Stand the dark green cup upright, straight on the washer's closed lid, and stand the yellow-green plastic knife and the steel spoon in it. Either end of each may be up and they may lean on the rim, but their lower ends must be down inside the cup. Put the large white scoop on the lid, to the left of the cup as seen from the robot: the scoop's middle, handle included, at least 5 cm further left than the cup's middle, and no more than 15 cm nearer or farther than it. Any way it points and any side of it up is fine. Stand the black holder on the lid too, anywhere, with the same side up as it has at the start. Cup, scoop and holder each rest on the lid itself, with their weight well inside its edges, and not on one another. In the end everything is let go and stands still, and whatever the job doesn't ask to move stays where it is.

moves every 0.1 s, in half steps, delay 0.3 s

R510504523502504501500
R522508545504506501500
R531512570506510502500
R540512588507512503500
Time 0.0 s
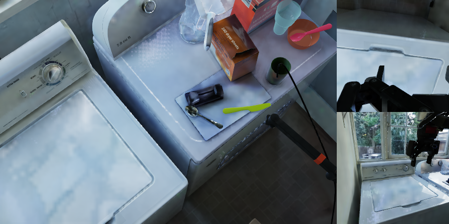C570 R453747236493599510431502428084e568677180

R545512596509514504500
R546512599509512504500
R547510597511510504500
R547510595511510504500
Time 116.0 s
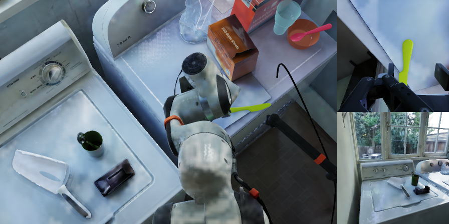C570 R552802368537593504488501599059e521685260

hold
R506520500
R515540501
R523560502
R527568502499502502500
R523564500
R517554500
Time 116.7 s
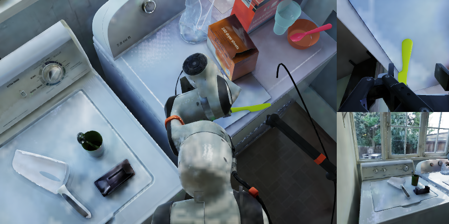C570 R554804369538592504488500599059e521686261

R508544501
R501536503
R499528502500500506500
R497526503500500506500
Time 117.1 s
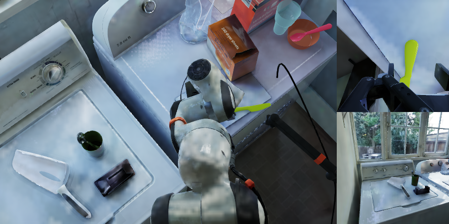C570 R559812369539592504488501599059e521690265

R497524503500500506500
R497526503500500506500
R499526502500502506500
R497522501500502506500
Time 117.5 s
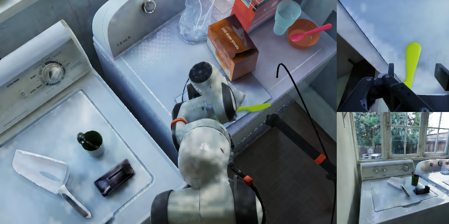C570 R560816369540592504488501599059e520692267

R495518502500502506500
R492512503500500506500
R490508503500500506500
R490508503500502506500
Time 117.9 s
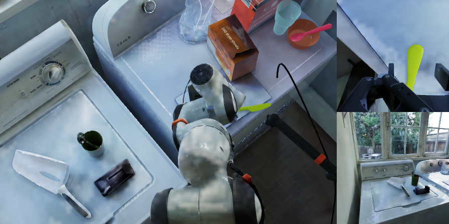C570 R561819369540592504488501599059e520693268

R491506501500502506500
R493506502500502506500
R496504500
hold
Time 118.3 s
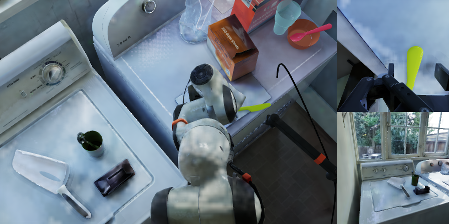C570 R560819370539592504488500599059e520694269

hold
hold
hold
hold
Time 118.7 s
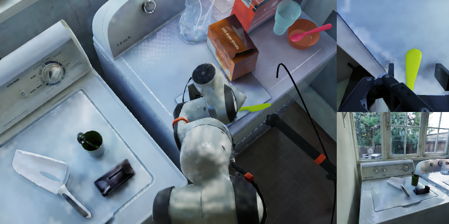C570 R560820370537593504489500599059e521694269

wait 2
R501498498500500500460
R501500498500500500460
R501500498500500500460
R501500498500500500460
R501498498500500500464
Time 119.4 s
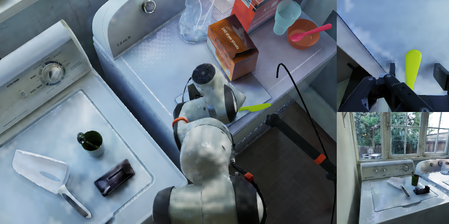C570 R560820370537593504489500599051e521694269

R501500498500500500473
R501500498500500500481
R501500498500500500481
R501500498500500500481
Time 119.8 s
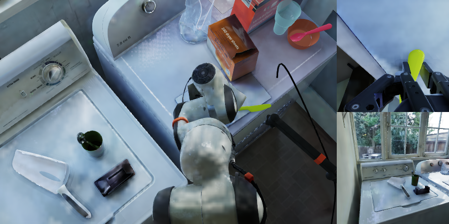C570 R560820370537593504489500599019e521694269

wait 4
R501478496
R501456496
R501436496
R500418494
R498408489
R497406486
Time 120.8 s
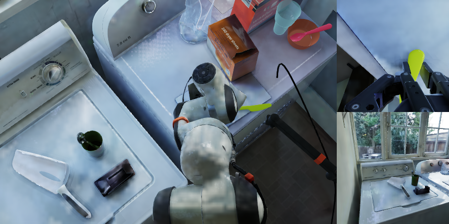C570 R560818370537593504489500599019e522693268

R497428486
R499452487
R501474485
R503488486496498494490
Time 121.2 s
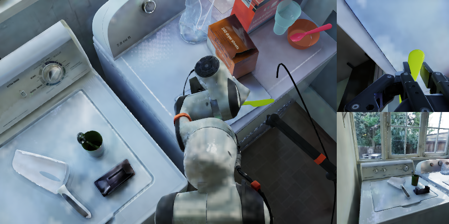C570 R560808371536593505489499599019e523689265

R505490487496498494490
R505490487498498495490
R502490490
R501490492
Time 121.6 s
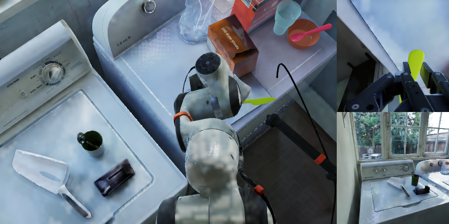C570 R560805371535593505489499599019e523687263

R498492493
R500494496
hold
hold
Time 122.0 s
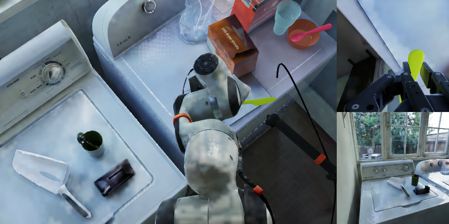C570 R560804370537593504487501599019e523687262

hold
hold
hold
R499502504
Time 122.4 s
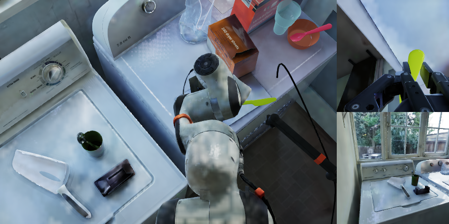C570 R560803369537593504488500599019e523686261

R499502504
R499502504
hold
hold
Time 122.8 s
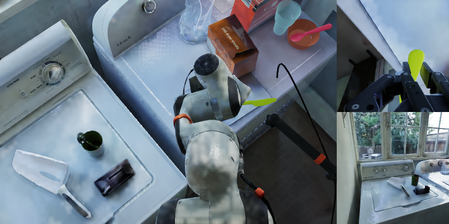C570 R560803369537593504488500599019e523686261

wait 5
R475494497499500508490
R452484490499500515490
R428474481498500523490
R412464473496500528490
R404456466494498532490
R404454459493496536490
R403456457493496536490
R406458454495496536490
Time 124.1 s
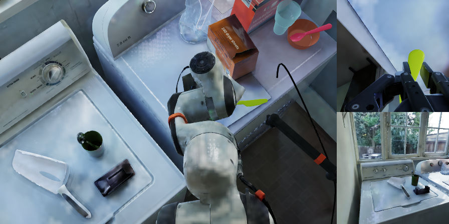C570 R551801368530595504489499599019e524684259

R408460455495496536490
R408462455495494536490
R410460455495494536490
R409460457495494535490
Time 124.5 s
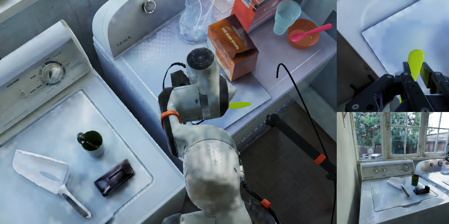C570 R537795365516599503490499599019e525680254

R409458457495494535490
R409458457495496535490
R409460457495496536490
R411460458495496536490
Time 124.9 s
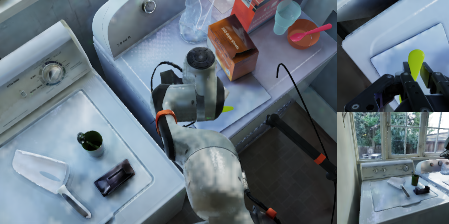C570 R523790361501600501489499599019e526677250

R413460459495494535490
R413458459495494535490
R410458460495494535490
R410458460497496535490
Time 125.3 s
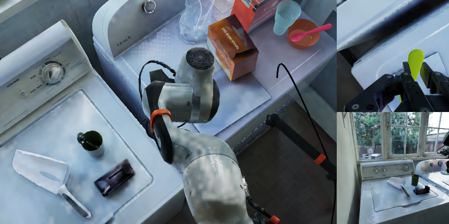C570 R509785357486599499489499599019e527675246

R412458460497496535490
R412458460497496535490
R412456460497496535490
R414456461498496533490
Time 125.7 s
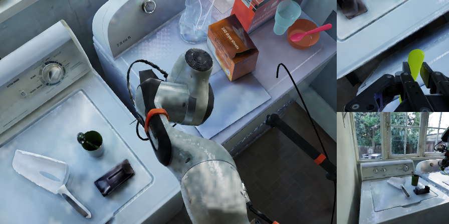C570 R495780353472596498488499599019e528673243

R414456461498496533490
R412456460498496533490
R412456462497496535490
R412456462498496533490
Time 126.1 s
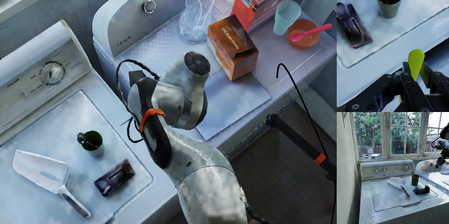C570 R482775349458591496488499599019e528672240

R411456464498496533490
R411458464498496533490
R411456464498498533490
R413458465498498533490
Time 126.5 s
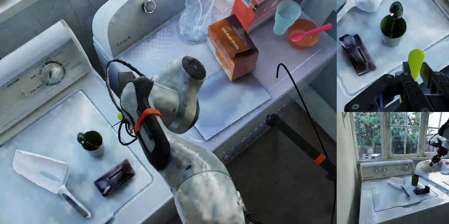C570 R469770344445583494487499599019e528671238

R415456466500498534490
R417456466500498534490
R442466474501498526490
R450470475500498523490
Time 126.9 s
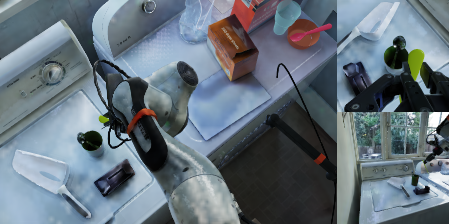C570 R455764340433574492487498599019e527671237

R455472479500498522490
R455470479500498522490
R464474482502500518490
R470478484501500515490
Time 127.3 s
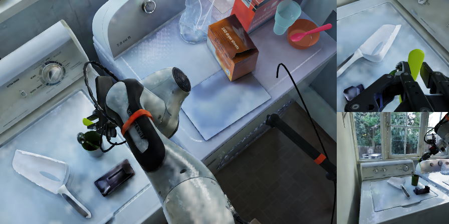C570 R444760337425566491487498599019e526671237

R475480486501500515490
R479482488501500513490
R481484488501500513490
R481484488502500511490
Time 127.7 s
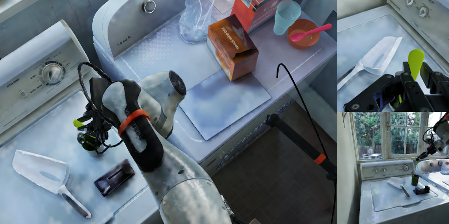C570 R439758335421561491486498599019e526671236

R480484490502500511490
R482484491502500511490
R488486493500500511490
R493490495501500509490
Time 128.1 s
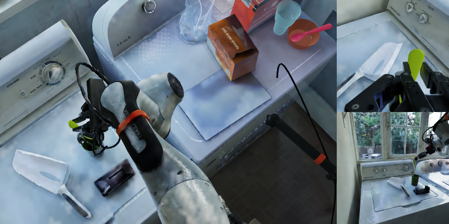C570 R435756334419558490486498599019e525671236

R497492497502500507490
R499492497502500507490
R499492497502500507490
R499494497502500507490
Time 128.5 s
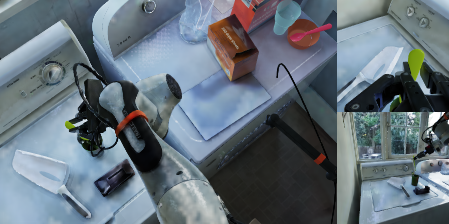C570 R434755333418557490486498599019e525671236

R501496498
R503496499
R504496500
R504496500
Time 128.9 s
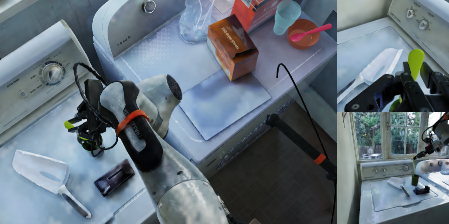C570 R433755333417555490486497599019e525671236

R504496500
R504498500
hold
hold
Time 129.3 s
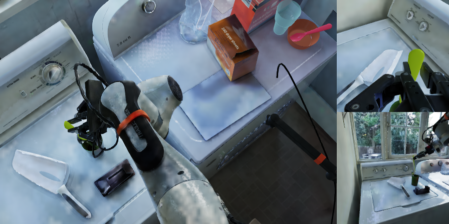C570 R433755333416554490486496599019e525671236

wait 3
R504520501
R507542503
R512564502
R512580507
R512586509
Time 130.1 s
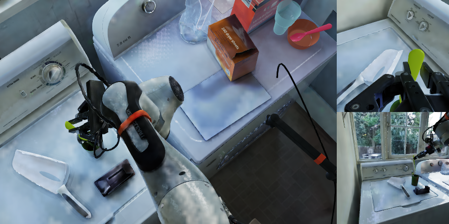C570 R434755333416554490486496599019e525671236

R508582512
R506570513
R503560514
R501550515
